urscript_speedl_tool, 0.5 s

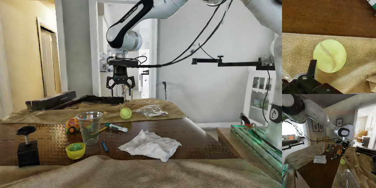R -104 147 804, 4 99 -16, -96 0 -26, 88. Camera 282, 0 17 99, 100 0 0

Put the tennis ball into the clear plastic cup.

speedl(in_tool([-0.024, -0.022, 0.003, 0.03, -0.17, -0.04]), a=5)
rq_move(0)
